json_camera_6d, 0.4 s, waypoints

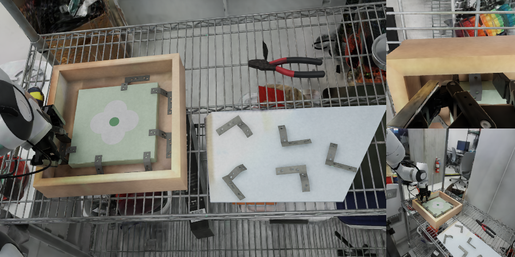R -293 51 966, 24 45 86, 0 -89 46, 50. Camera 866, -16 -45 -88
{"arm": {"position": [-0.293, 0.051, 0.966], "rotation": [-0.972, 0.106, 0.211, 0.004, -0.887, 0.462], "gripper": 0.050}}

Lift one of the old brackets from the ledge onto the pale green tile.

{"arm": {"position": [-0.294, 0.052, 0.964], "rotation": [-0.972, 0.107, 0.208, 0.002, -0.886, 0.463], "gripper": 0.049}}
